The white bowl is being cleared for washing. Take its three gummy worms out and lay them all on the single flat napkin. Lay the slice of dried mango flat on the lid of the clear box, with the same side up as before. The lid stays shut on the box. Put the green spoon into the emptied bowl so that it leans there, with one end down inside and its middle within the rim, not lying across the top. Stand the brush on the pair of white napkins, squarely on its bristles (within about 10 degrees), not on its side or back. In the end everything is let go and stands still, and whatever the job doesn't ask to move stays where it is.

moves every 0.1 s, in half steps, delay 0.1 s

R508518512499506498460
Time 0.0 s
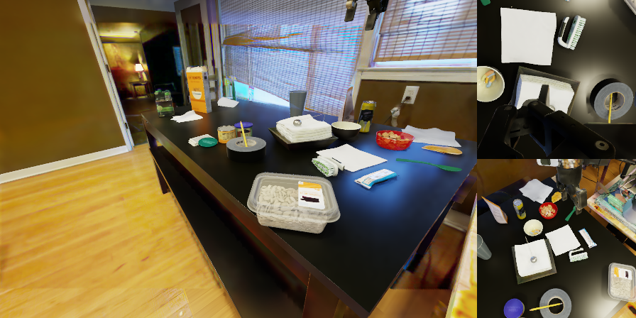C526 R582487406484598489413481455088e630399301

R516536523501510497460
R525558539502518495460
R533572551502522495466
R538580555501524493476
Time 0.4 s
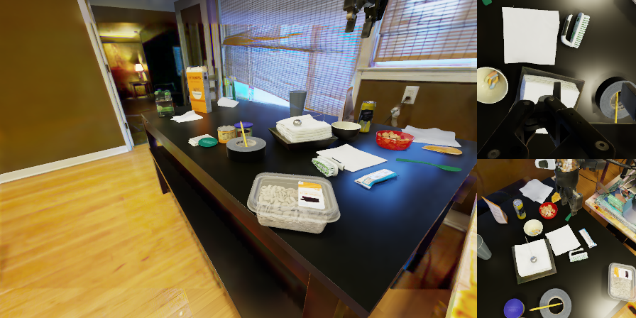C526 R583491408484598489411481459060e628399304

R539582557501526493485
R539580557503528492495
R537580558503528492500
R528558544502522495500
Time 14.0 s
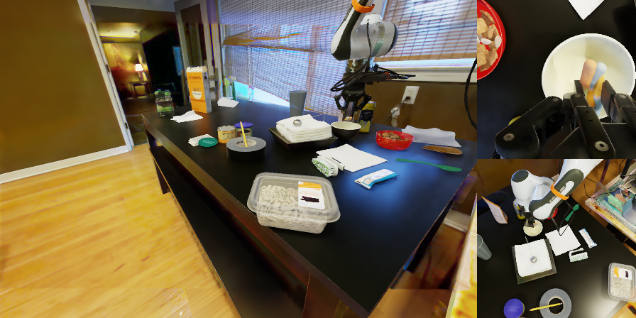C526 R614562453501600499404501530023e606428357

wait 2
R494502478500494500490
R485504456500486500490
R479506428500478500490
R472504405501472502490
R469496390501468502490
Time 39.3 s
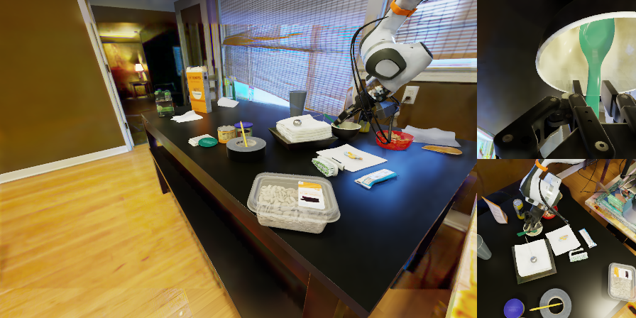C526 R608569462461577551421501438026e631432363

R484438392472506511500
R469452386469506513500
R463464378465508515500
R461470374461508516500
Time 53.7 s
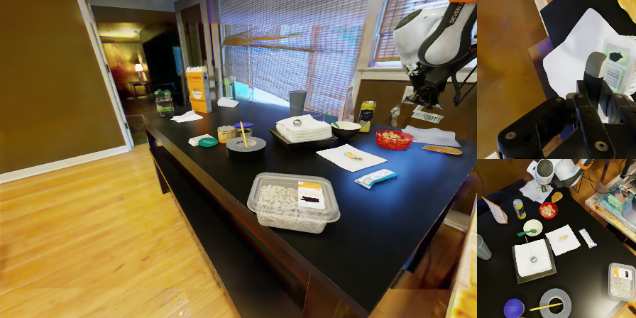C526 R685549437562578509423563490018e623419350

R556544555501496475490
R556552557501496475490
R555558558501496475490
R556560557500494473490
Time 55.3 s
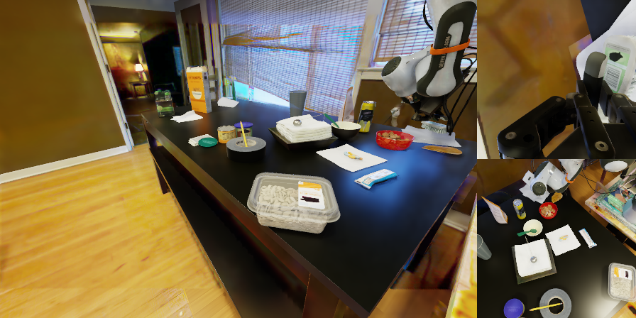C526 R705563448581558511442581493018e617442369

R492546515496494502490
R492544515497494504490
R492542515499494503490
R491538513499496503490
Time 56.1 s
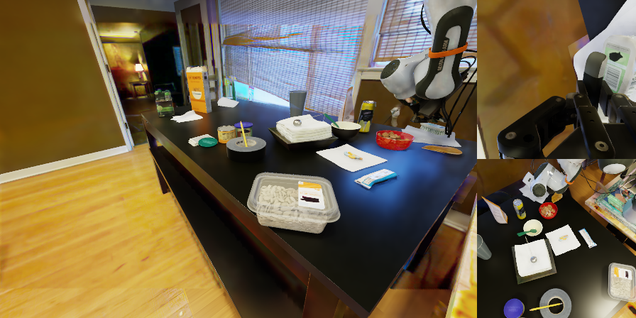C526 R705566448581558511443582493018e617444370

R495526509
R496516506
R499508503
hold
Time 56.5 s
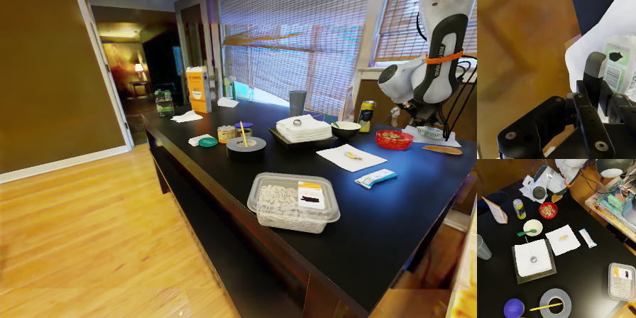C526 R704569450581558512443581491018e617447371

R501498497
R500496496
R497496495
R496496495
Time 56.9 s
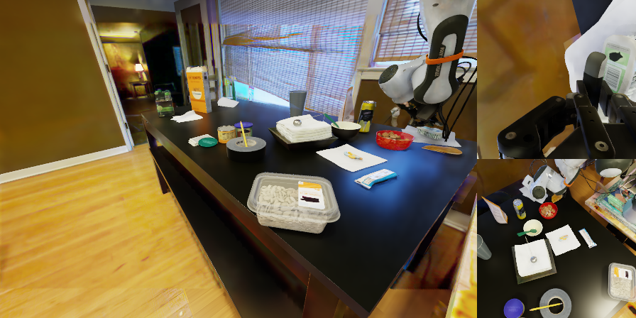C526 R704570450580558512442581491018e617448371

R496496495
R496496495
R498494496
R498494496
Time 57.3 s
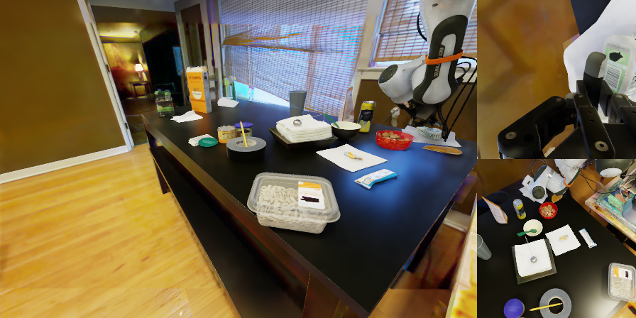C526 R704570450580559512442581492018e617447371

R499496494
R499498494
R498500492
R498500492
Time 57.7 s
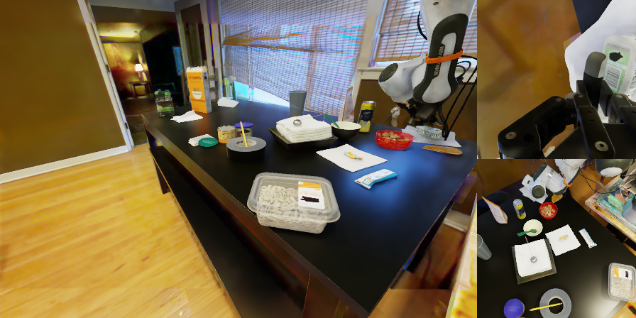C526 R704569450580559512442581491018e617447371

R499500494
hold
hold
hold
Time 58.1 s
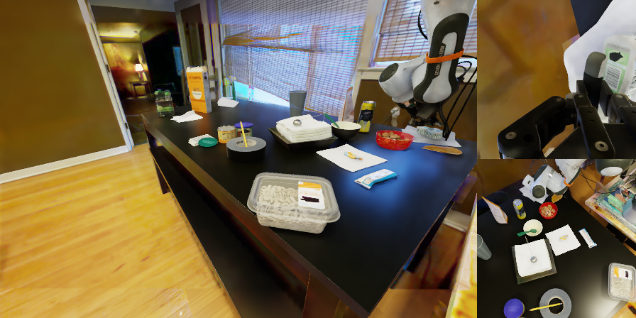C526 R704569450580559512441580491018e617447371

hold
R500500500499500498514
R500500500499500498514
R500500500499500498514
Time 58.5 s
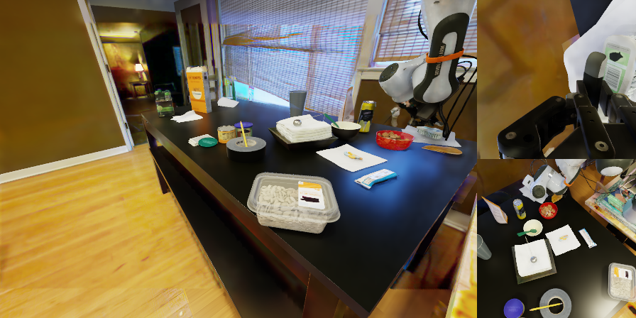C526 R704569450580559511441580491021e617446371

R500500500499500498506
hold
hold
R484486499
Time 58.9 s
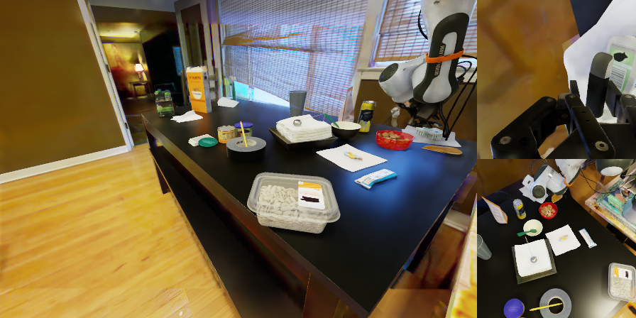C526 R704569450580559511441580491032e617447371

R467474496
R451464486498496505500
R441460471497494512500
R451470448493490526540
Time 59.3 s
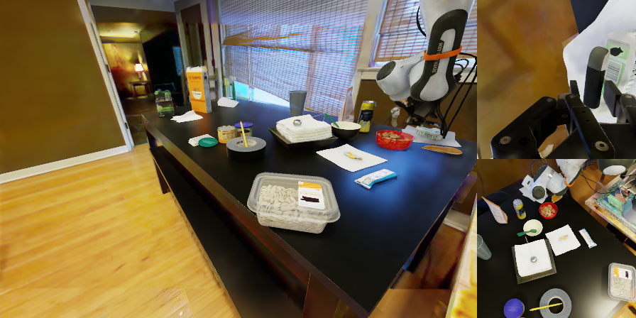C526 R700567450579560512441580490032e617443369

R462480434487486537540
R472490424485484547540
R479496419486482553540
R480496421487482555534
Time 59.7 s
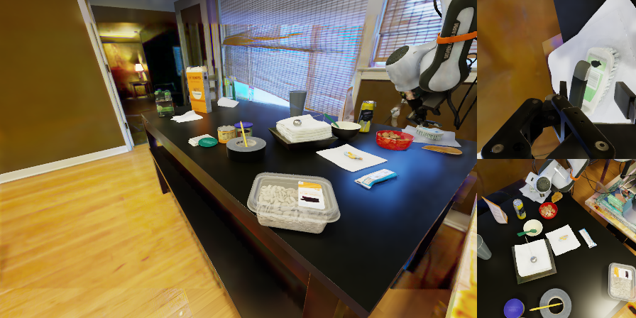C526 R694565442569572512431569480057e621433363

R478496422487482555526
R474494424487482555516
R473494426488480553507
R474494428489480552500
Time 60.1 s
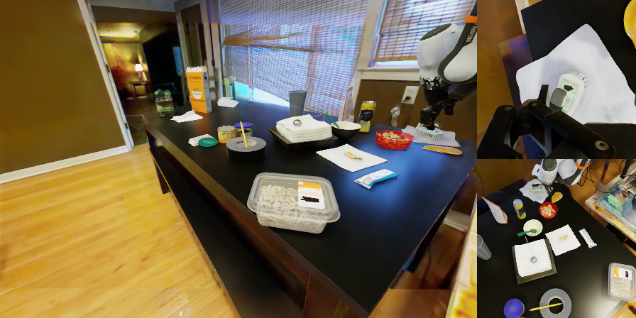C526 R692565430546588508417546468088e634423355

R478494431490482549500
R484496448495486536500
R491498453494488529500
R490500456493492526500
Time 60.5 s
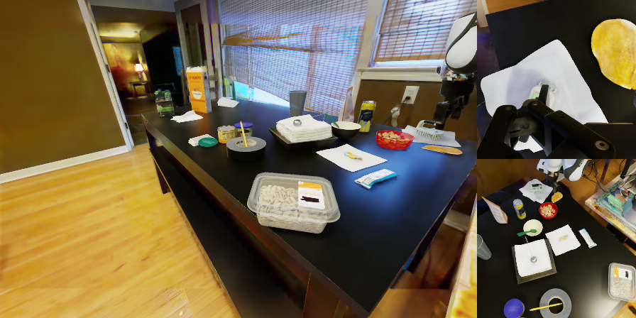C526 R689564421524597506413524458088e646418345

R490502461493494526500
R494502465495494522500
R501502475498498514500
R502502477497500512500
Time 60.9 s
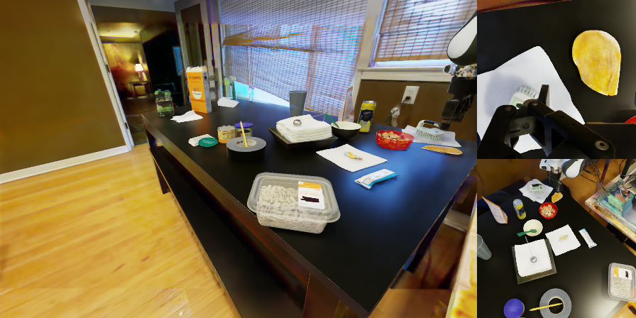C526 R687564416511599503413511452088e651416340

R502502477497500512500
R502502477497500512500
R505502478497500512500
R505502478497500512500
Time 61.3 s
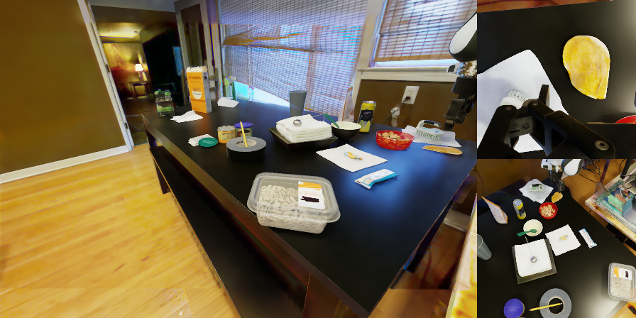C526 R686564413505600501414505450088e653416338

R506502484500502509500
R509500491500504504500
R510502493
R509502496
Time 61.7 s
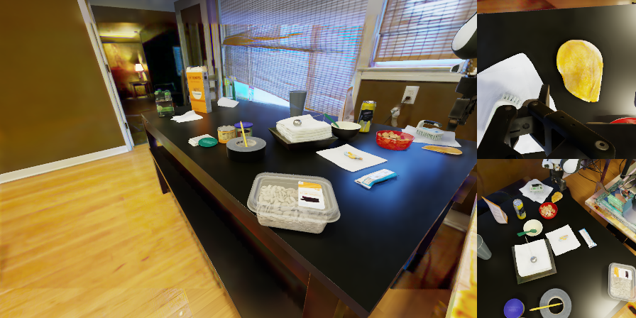C526 R685564411501600500414501448088e654416337

R510502497
R510502497
R510502497
R508502498
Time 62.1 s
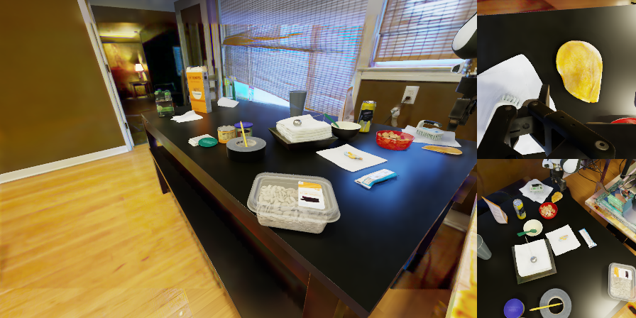C526 R686564411501600499414500449088e654415337

R504502500
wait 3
R502522504
R504542503500498500500
R504568505
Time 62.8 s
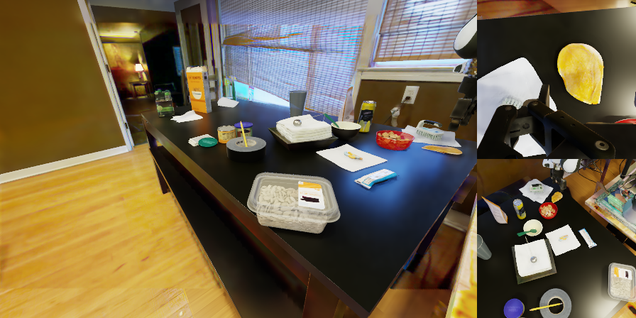C526 R686565410500600499413500450088e655416337

R505584506502496499500
R507582510
R509574514501494497500
R511564517501494497500
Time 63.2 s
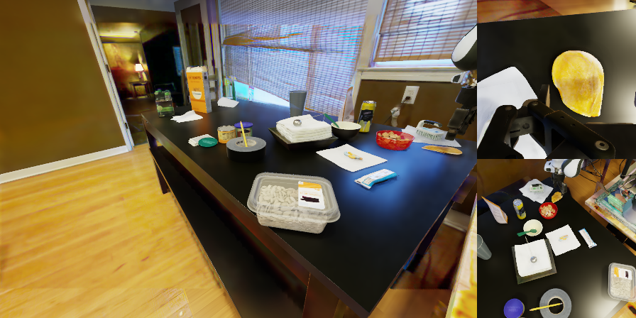C526 R686573409499600499413499451088e658420341

R512554521503496496500
R512540521502496495500
R511536519502496495500
R511534517500496496500
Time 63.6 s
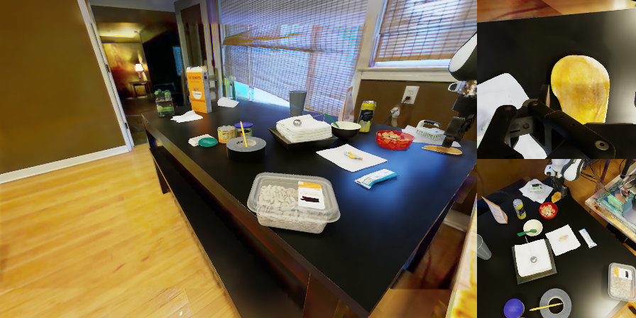C526 R686579409498600500413498450088e660424344

R511534517500496496500
R511530517500496496500
R510530515502496495500
R510532515502496495500
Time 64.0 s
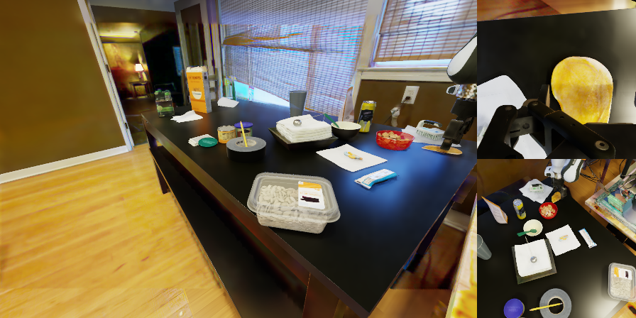C526 R686581409498600500413498450088e661425345

R509530514502496495500
R509530514
R510524515
R510520515
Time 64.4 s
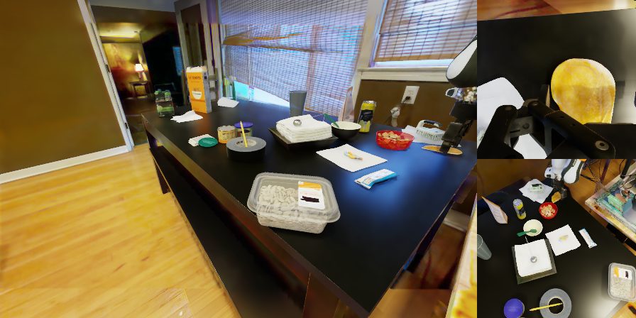C526 R686583409498600500414498450088e661426346

R510518515
R510516515
R509516514
R506516513
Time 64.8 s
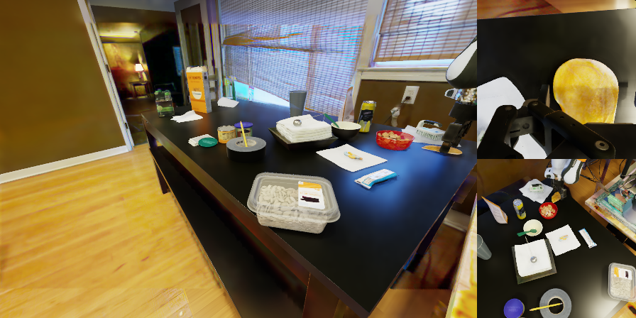C526 R686584410499600500414499449088e662427347

R504512509
R503506505
hold
hold
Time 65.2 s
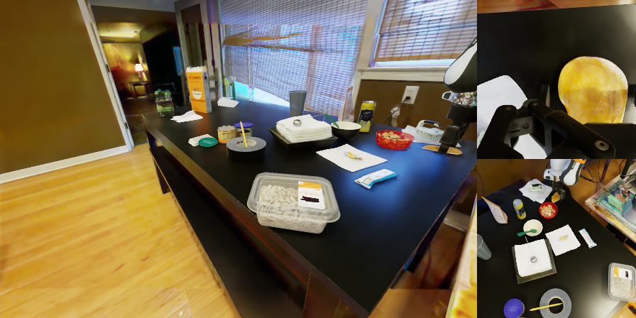C526 R687586411500600500414500448088e662429349

R499496498
R498496496
R498496496
R498496496
R498496496
R498496496
R498496496
R498496496
R498496496
R498496496
R498496496
R498496496
R498496496
R498498496
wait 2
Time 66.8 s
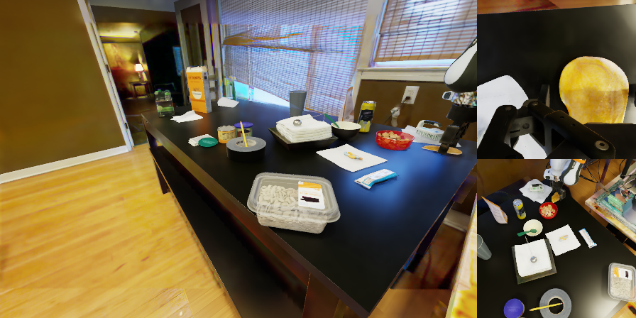C526 R687586411500600500414501448088e662429349

hold
hold
hold
R500500500498500501460
R500500500498500501460
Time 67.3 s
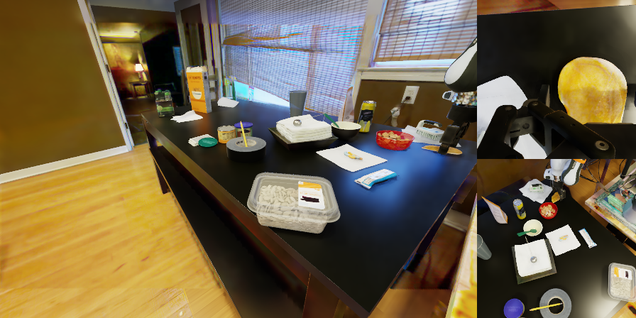C526 R687586411500600500414501448086e662429349

R500500500498500501460
R500500500498500501460
R500500500498500501460
R499502498498500501460
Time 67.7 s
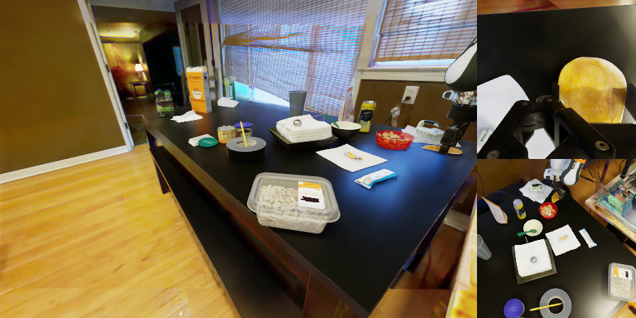C526 R687585411501600500414501448067e662429348

R499502498498500501460
hold
R500488500
R501476502
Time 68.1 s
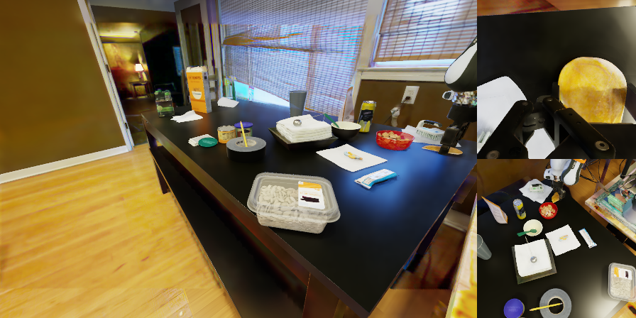C526 R687586411500600500414500448067e661428348

R500452504
R499432503
R496428502
R494430496
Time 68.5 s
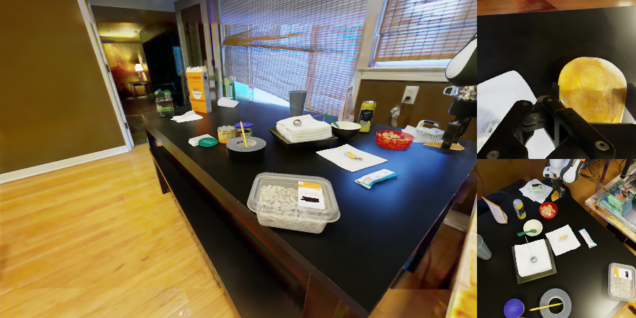C526 R688581412501600499414501448067e660426346

R492452493
R491472491
R491488491
R492496493
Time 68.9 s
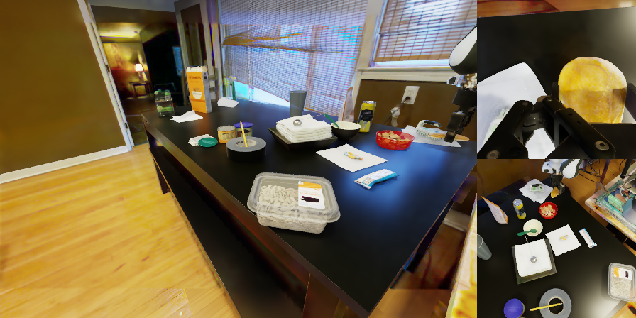C526 R688573412502600499414501449067e658421343

R491498495
R495498498
R497496499
R500496500
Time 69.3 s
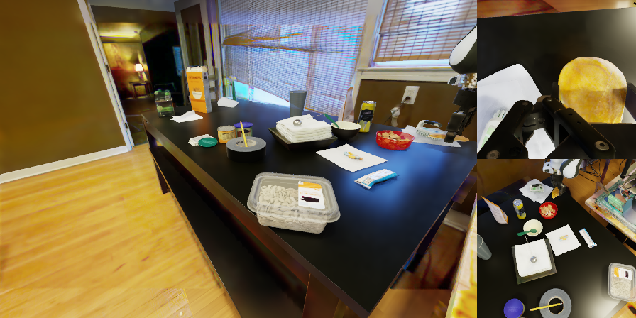C526 R687574411500600499414500449067e658421342

hold
hold
hold
hold
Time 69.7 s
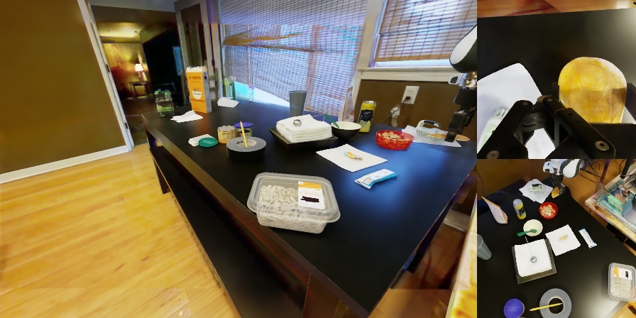C526 R687573411500600499414500448067e658420342

hold
R481492493
R462484485
R439474476502496499490
R424466468
R417460462502496499490
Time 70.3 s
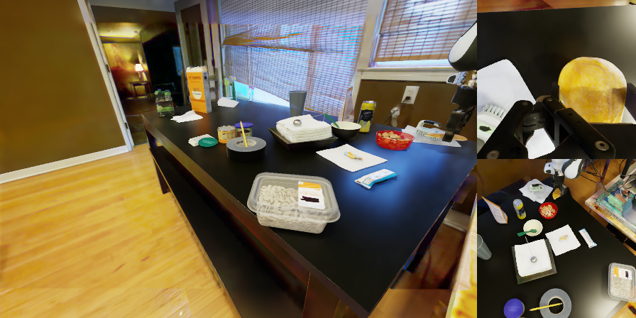C526 R682572409499600499415499447067e656418340

R413460458
R413462458501498497490
R410466457501498497490
R432474469
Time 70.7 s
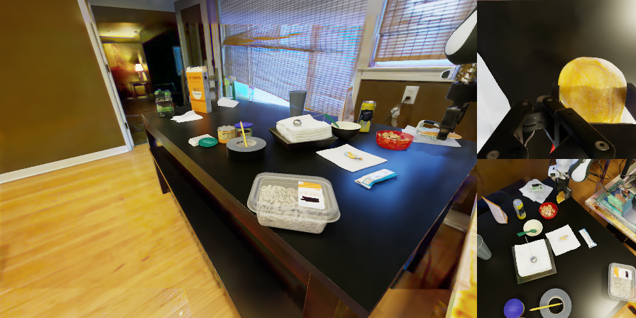C526 R669567403498600499418498443067e649412335

R432478470503500496490
R430482470
R417484467503500496490
R432486475
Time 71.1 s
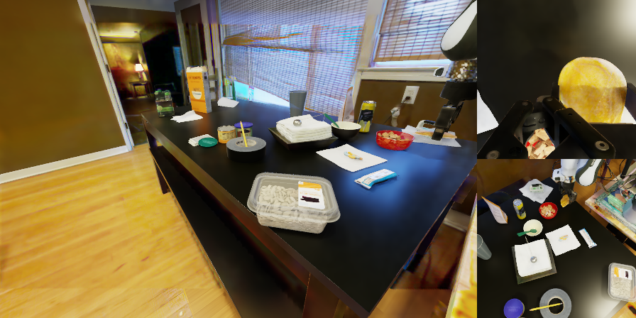C526 R658565397499600499419498441067e643408331

R430486474
R427488473503502496490
R417490471
R432490479504502498490
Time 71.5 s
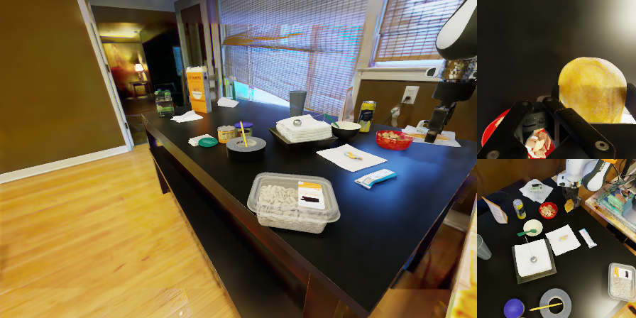C526 R648564392499600498421498439067e637406328

R430490478504502498490
R426490476504500498490
R415490472
R430490480
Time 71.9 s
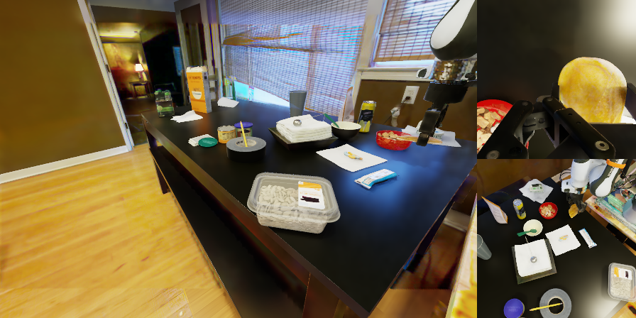C526 R637564386499600498422498438067e633404326

R428490479505500497490
R425490478
R414490473505500497490
R429490481
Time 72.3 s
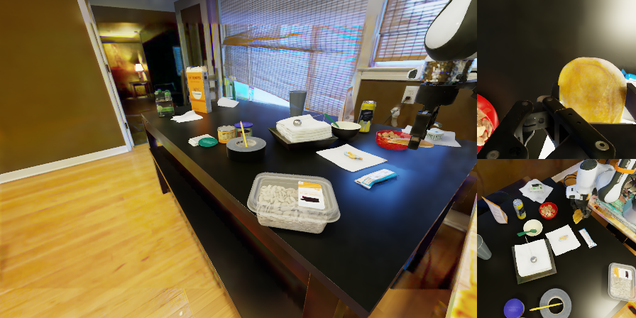C526 R627564381499600498423498436067e628403323

R426488480504500498490
R423488479
R413490476504500498490
R428490484
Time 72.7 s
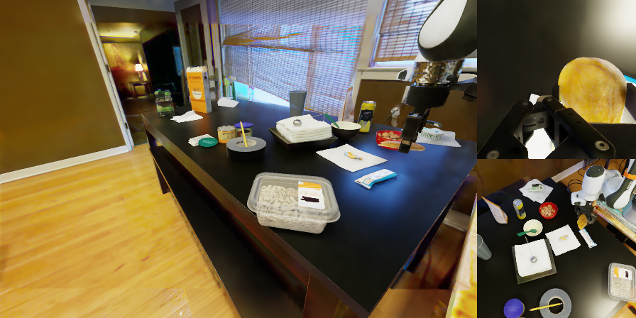C526 R616564376499600498425498434067e623402320

R424490481506500499490
R422490480
R410492475504500500490
R424492481
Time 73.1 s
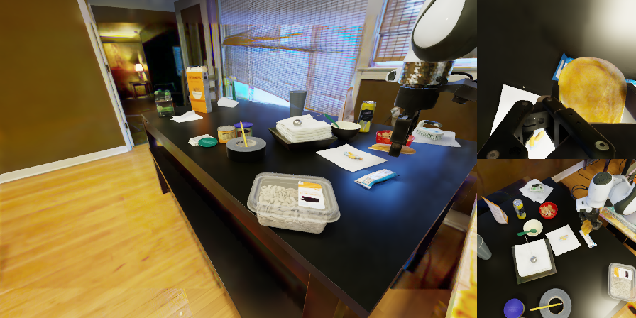C526 R606564371500600498426498432067e619401317

R422490480504500500490
R416490478
R406492475504500500490
R420492481
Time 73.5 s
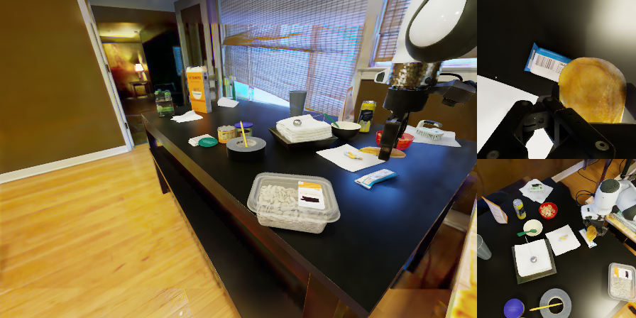C526 R595563366500600498428499431067e616401315

R419492479504500500490
R415492477504500500490
R404492471504498500490
R417492480
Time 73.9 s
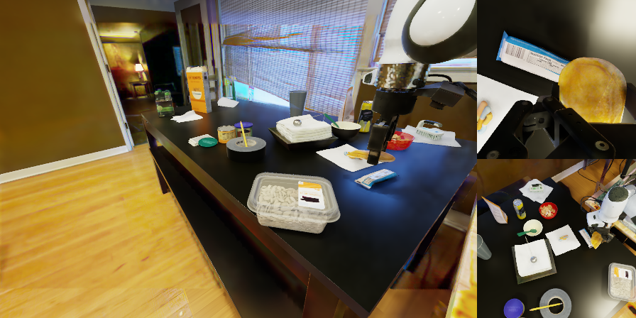C526 R585563361500600498429499430067e613401313

R411492481504498503490
R405492482504498503490
R391492477
R405494482501498502490
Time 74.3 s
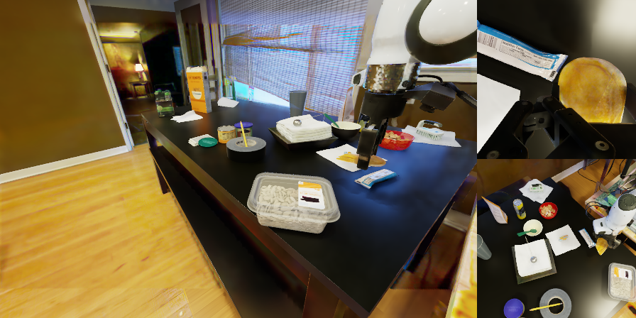C526 R577563357501600499430500428067e611401311

R401496475
R398498472497498504490
R387498464
R404500471
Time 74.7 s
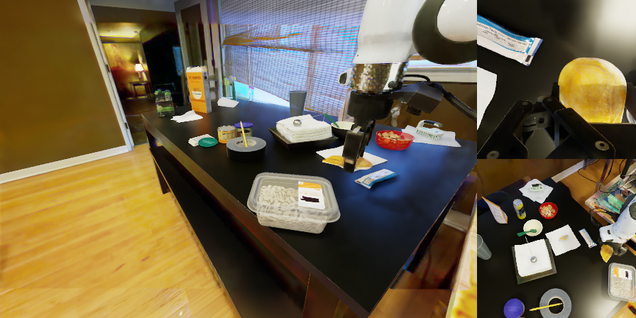C526 R565562353501600502433502426067e610401312

R400500468496500502490
R398500467496498500490
R390500465
R407502474
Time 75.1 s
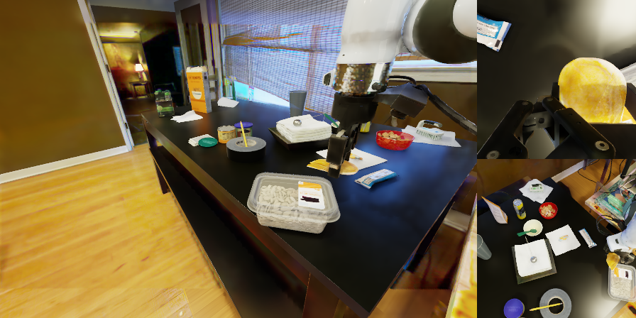C526 R555561348500600502434502425067e609402314

R406502475496500500490
R405504473496498500490
R402504472
R421504478
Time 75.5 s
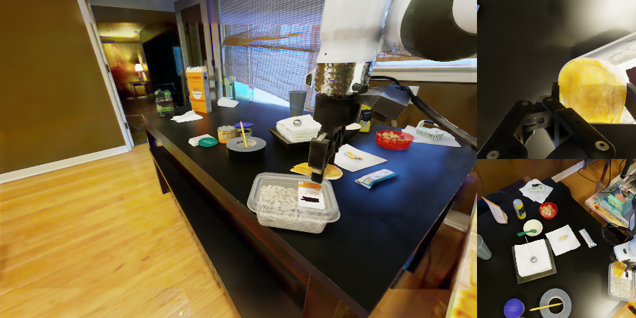C526 R543561342500600501436501423067e606404318

R430510483
R438516488497502499490
R441518488
R452526492
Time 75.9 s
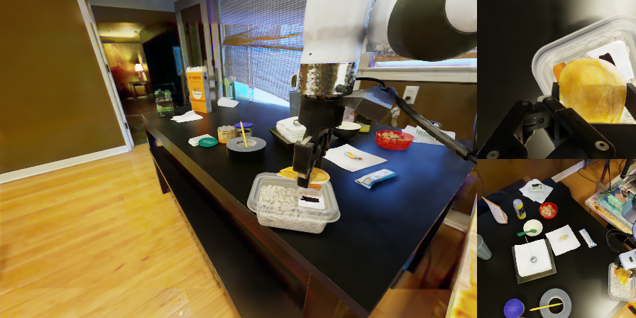C526 R535561339499600501437500422067e603405321

R461530497
R470532501
R473530504
R475528503
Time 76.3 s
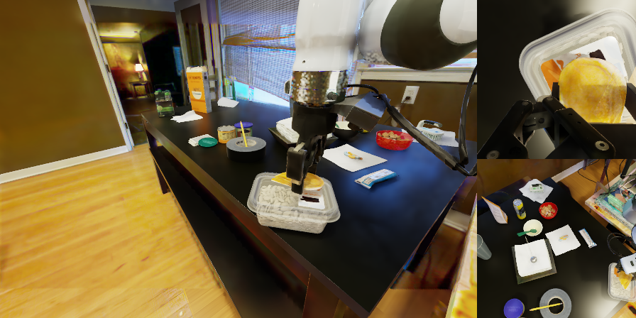C526 R533563337499600500438500422067e601407325

R475528503
R475524503
R475524503
R476522505
